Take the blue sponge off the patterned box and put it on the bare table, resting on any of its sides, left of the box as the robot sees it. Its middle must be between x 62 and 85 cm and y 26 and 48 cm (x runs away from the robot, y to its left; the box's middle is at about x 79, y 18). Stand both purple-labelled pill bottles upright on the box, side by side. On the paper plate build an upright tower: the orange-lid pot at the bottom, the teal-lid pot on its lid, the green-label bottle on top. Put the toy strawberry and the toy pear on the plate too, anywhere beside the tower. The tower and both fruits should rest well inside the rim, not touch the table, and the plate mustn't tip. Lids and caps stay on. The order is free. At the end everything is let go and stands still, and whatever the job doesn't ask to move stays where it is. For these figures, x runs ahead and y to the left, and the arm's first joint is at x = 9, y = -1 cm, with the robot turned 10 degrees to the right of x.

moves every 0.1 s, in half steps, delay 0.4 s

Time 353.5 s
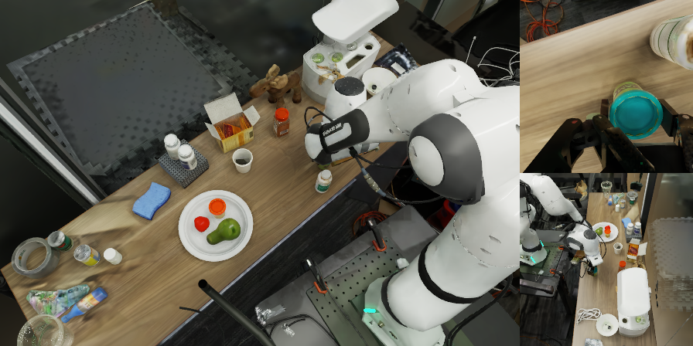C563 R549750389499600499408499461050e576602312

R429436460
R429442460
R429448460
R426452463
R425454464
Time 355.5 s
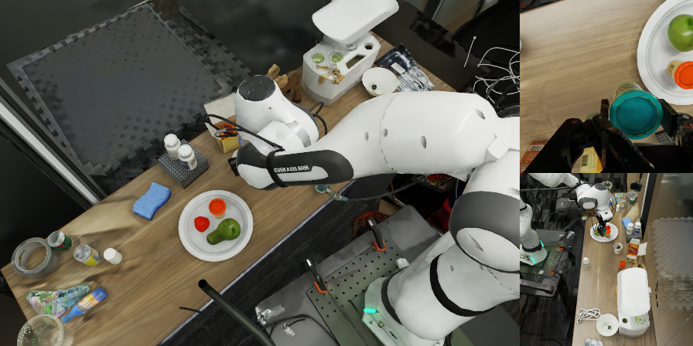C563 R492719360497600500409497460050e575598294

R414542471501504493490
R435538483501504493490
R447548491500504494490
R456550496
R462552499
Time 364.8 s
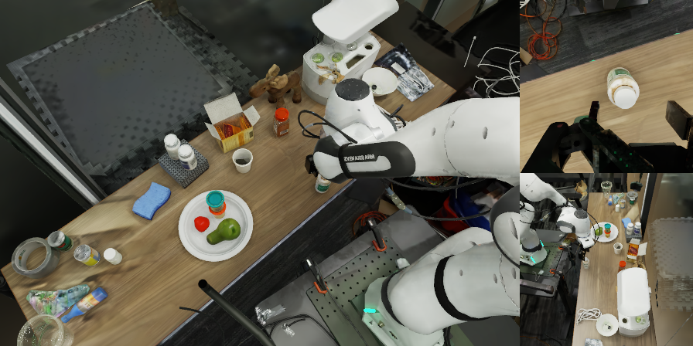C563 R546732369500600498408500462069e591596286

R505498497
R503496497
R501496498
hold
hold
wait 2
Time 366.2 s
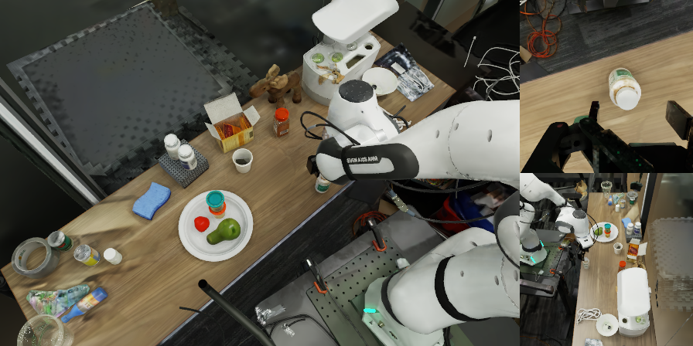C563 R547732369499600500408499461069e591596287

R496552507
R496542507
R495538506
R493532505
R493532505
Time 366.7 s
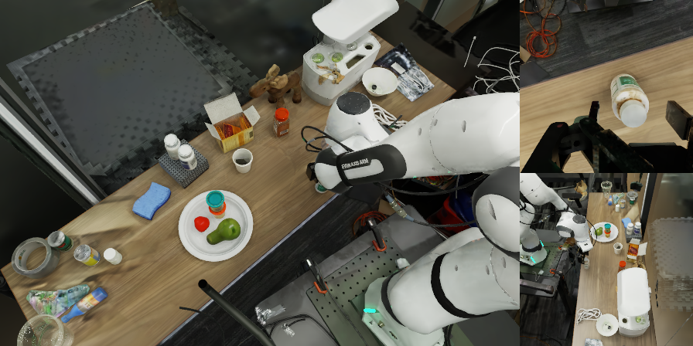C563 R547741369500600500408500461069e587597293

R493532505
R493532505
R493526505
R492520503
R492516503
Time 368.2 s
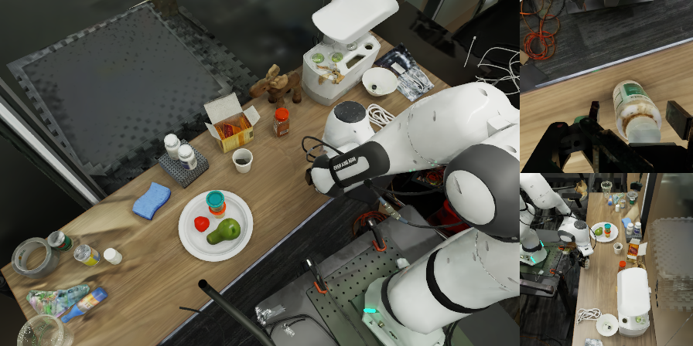C563 R547749369500600499408499462069e582598300

hold
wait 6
R501496498502500501460
R501496498502500501460
R501496498502500501460
R501496498502500501460
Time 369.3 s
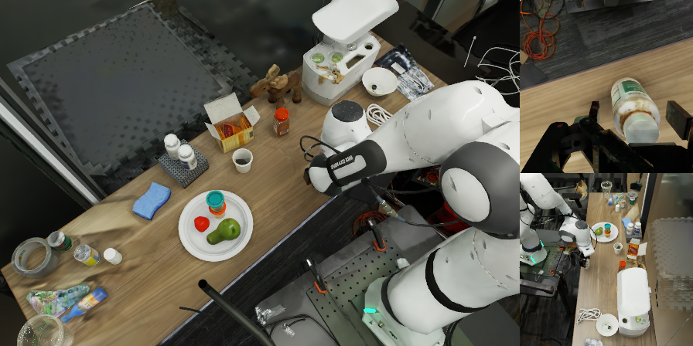C563 R547749370500600499408499461069e581598301

R501496498502500501460
R500496497500500500460
R495482496500500500460
R493470496500500500460
R484450491
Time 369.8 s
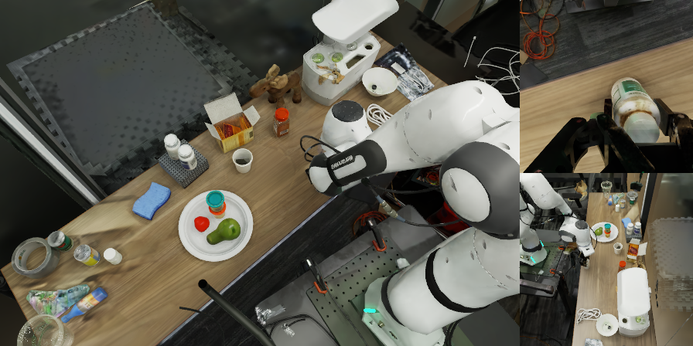C563 R547749370500600499408499461044e581598301

R476434485
R463420479
R451412477
R443412477
R439416479
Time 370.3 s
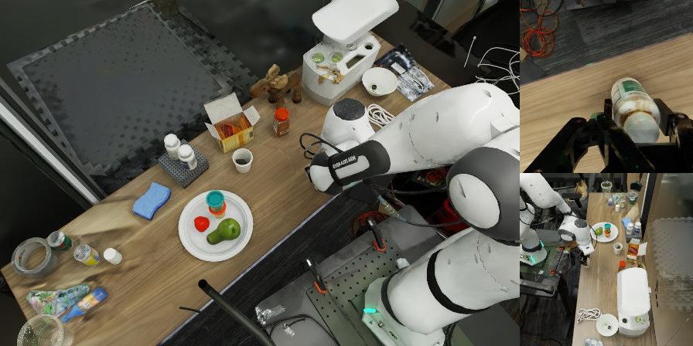C563 R545745370498600500408499461044e584598297

R433422479
R430428480497502495490
R425434480497502495490
R422438480497504495490
R418442479497504495490
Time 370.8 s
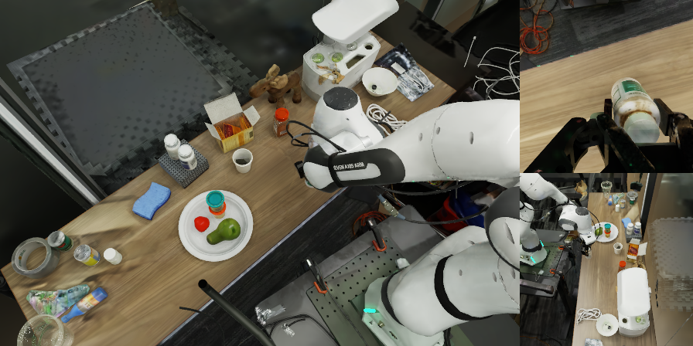C563 R535730366497600501408498460044e589596286

R416446478495504496490
R413450478495504496490
R412454479495504496490
R410458478495504493490
R408462478495504493490
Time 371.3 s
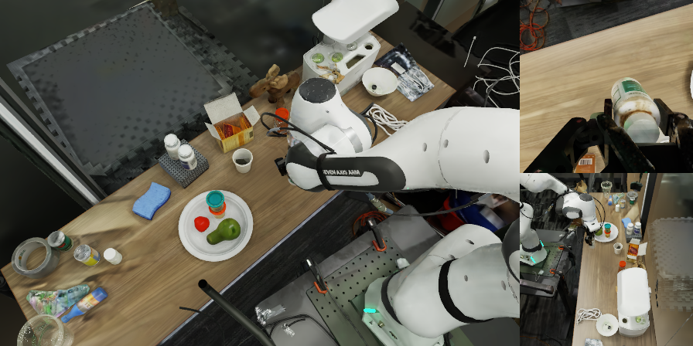C563 R521719362497600501409498460044e590596282

R404470480495504493490
R399476482492504493490
R397484482492504493490
R394488482492504493490
R394494482494504492490
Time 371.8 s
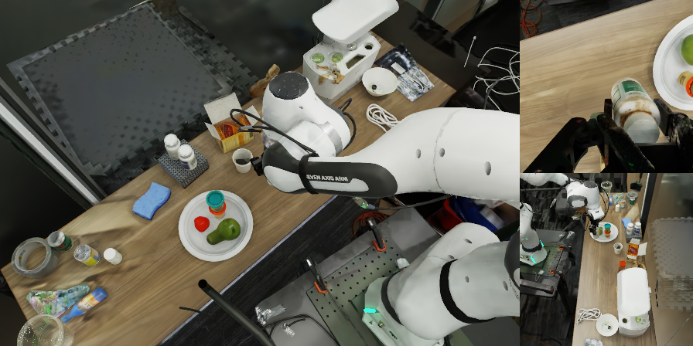C563 R505710357497600502409498459044e588596282

R392500481494504492490
R392508481494504492490
R391516482494504492490
R401532486494502492490
R413542491495502490490
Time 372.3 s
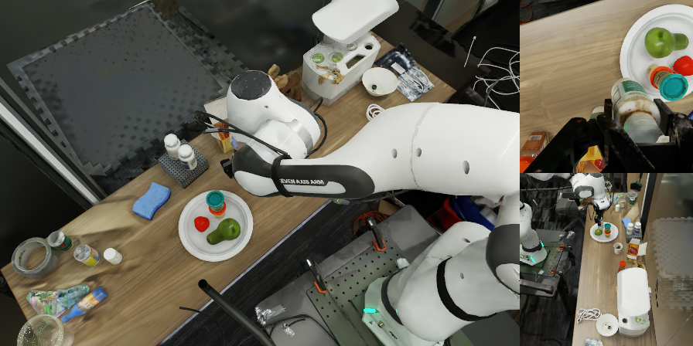C563 R488705353496600502409497459044e581597286

R430546495497504492490
R448548502498504490490
R461546506499504492490
R468542507500502494490
R474534506
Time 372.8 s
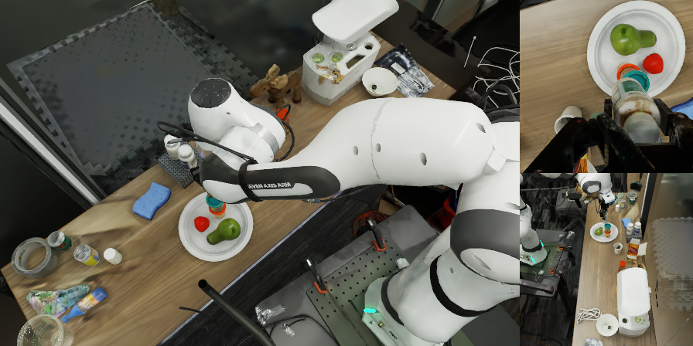C563 R473708348497600499409497459044e572598292

R478530507
R481530507
R481530507
R483534507
R485536505
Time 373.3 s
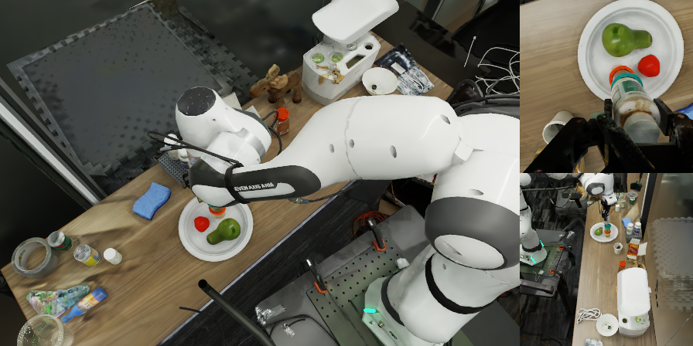C563 R470713348498600498409498459044e567600296

R485532505
R486526504
R486520504
R489518504
R489516504
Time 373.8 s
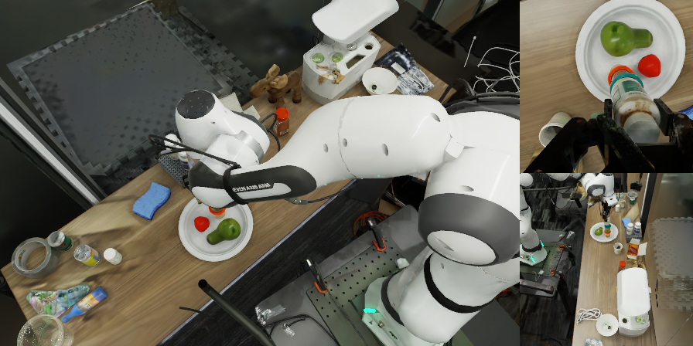C563 R469716348498600498409497459044e566601298

R489514504
R489510504
R492506503
R495500503
hold
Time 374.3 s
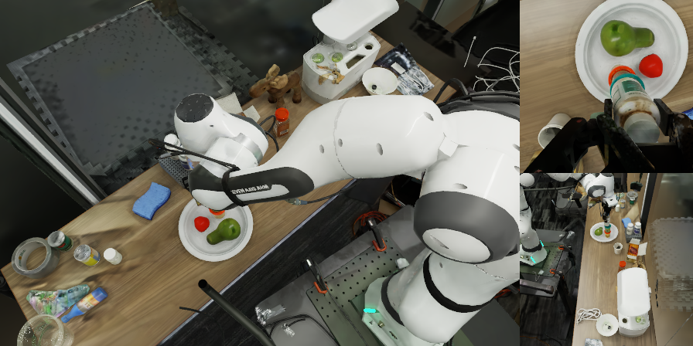C563 R469718348499600499408499460044e565601299

R502496501
R504496501
R506498500
R506498500
R506498500
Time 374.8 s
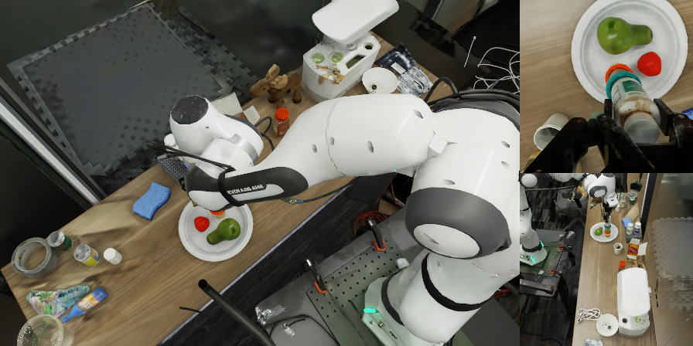C563 R467719349499600499408499460044e563602300

R506498500
R506498500
R506498500
R505498497
R505498497
R505498497
R504504498
R504510498
R504512498
R503512500
R500510500
R500508500
R499508502
R499508502
R499506502
R497506500
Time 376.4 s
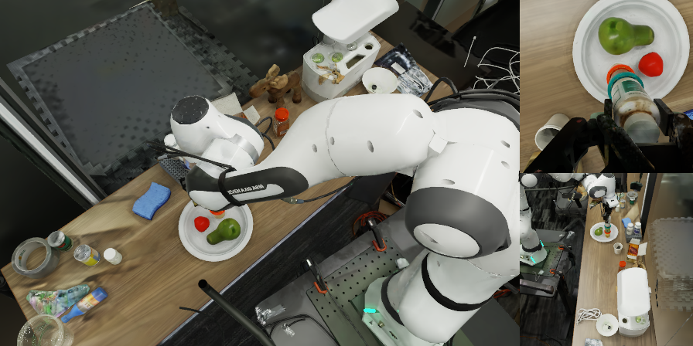C563 R468720349500600499408499460044e563602300

R496504502
R496504502
R496502502
R496502502
R496500502
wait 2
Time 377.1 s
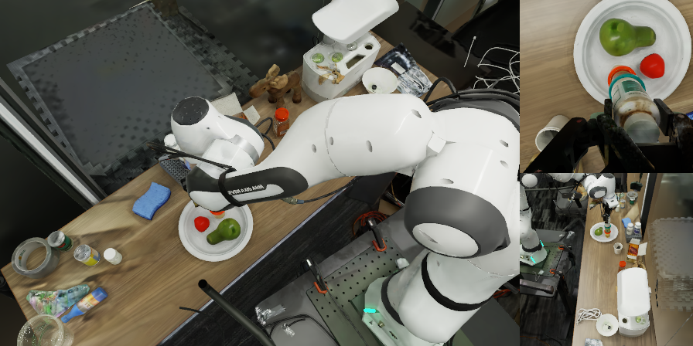C563 R468721349500600498408500460044e563602300

hold
hold
R500500500500500500539
R500500500500500500539
R500500500500500500539
R500500500500500500532
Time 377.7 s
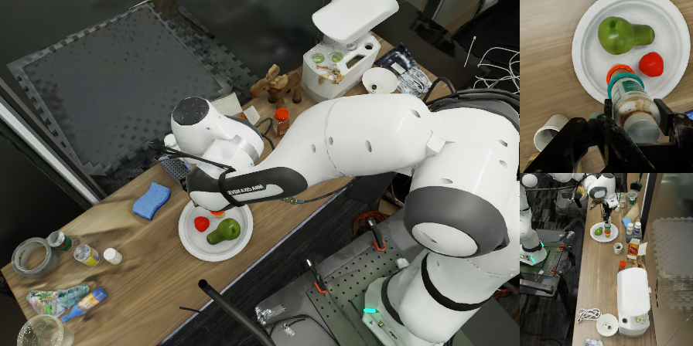C563 R467721349500600499408499460044e563602300

R500500500500500500524
R500500500500500500515
R500484500500500500506
R500470500
R501446498
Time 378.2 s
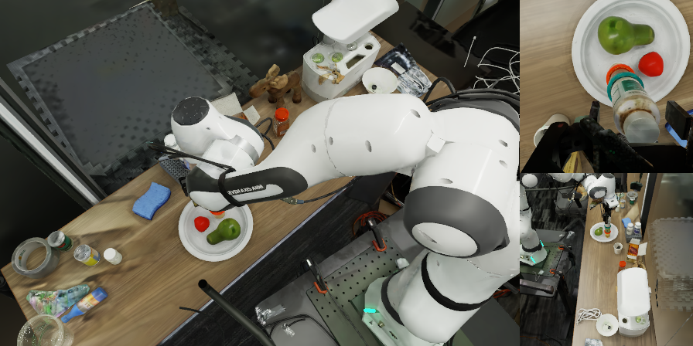C563 R467721349500600499408499460077e563602300

R503424497
R513404500
R521394503
R540402518
R555414531
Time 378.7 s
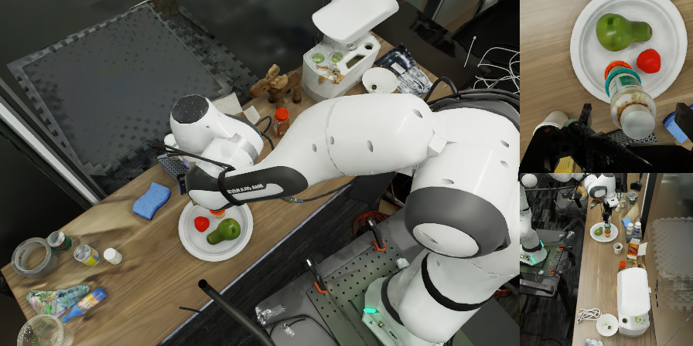C563 R466717350498600500408498460083e564601299

R556428533494500498500
R552436529494500498500
R533454510494500498500
R520468496493500499500
R509480487493500499500
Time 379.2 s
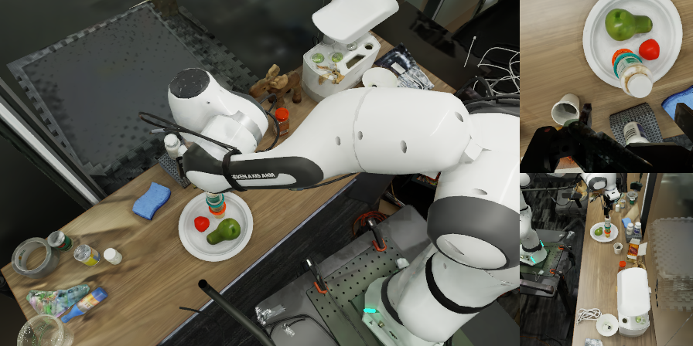C563 R471702356499600502408500461083e569599296

R507486485491498498500
R507488485491498498500
R507488485493498499500
R505488491
R505490494
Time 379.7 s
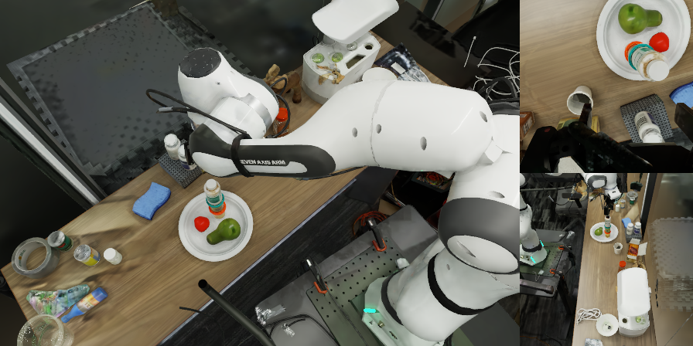C563 R474698359499600502408500461083e572598294

R504494495
hold
hold
hold
hold
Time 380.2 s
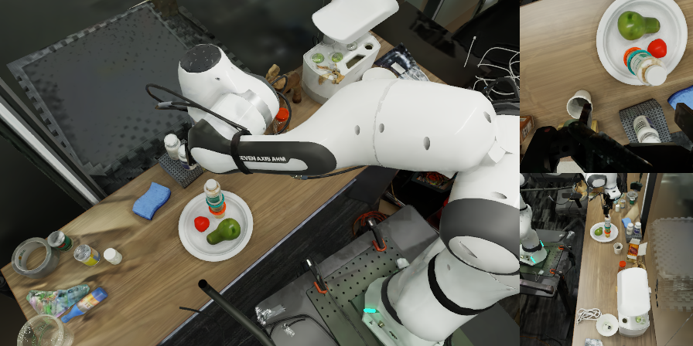C563 R475696357500600499408499460083e572598294

hold
hold
hold
hold
hold
hold
